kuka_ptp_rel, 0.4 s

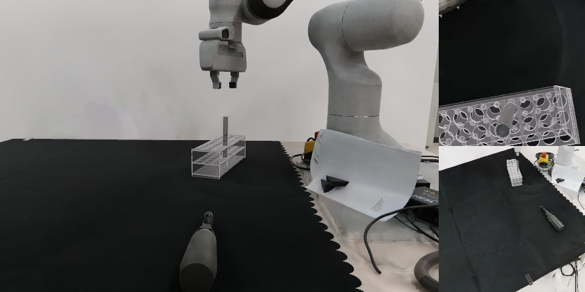R joints 34 -56 -69 -160 -57 116 -96, 297 -162 243, 0 2 -100, 45 89 2, 77. Camera 255 797 272, 6 -98 -21, -100 -6 0

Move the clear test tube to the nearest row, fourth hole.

PTP_REL {A1 -0.13, A2 -0.96, A3 -0.12, A4 0.05, A5 -0.07, A6 -0.45, A7 -0.20}
GRIP(77.1)
